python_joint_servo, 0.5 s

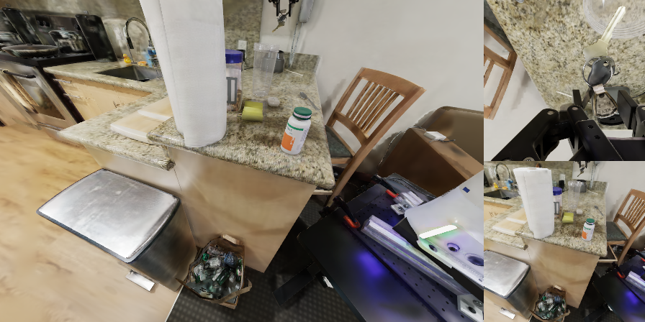R joints 25 18 -9 -79 -34 106 77, 708 82 282, 34 -50 -80, 81 59 -3, 41. Camera 99 574 239, 64 -38 -67, -47 -88 6
arm.servo_j([0.435, 0.320, -0.151, -1.375, -0.592, 1.849, 1.336])
arm.gripper.move(0.041)

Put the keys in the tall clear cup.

arm.servo_j([0.591, 0.338, -0.177, -1.475, -0.951, 1.874, 1.585])
arm.gripper.move(0.001)
